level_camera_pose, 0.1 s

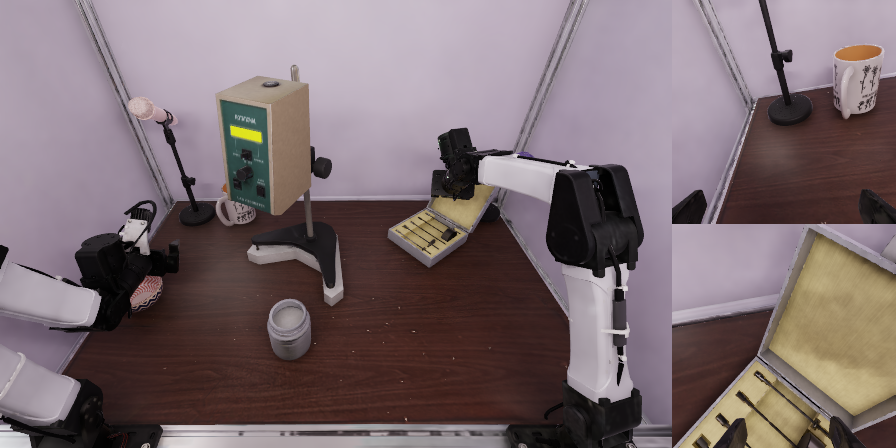R 309 478 733, 19 68 70, 98 -6 -20, 51. L -427 499 545, -11 22 97, 98 21 6, 94. Camera 641, 0 63 77, 100 0 0
R577619433519568570598494480051 L393625386489522597598521506094

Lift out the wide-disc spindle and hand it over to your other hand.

R573620429503576565599491506046
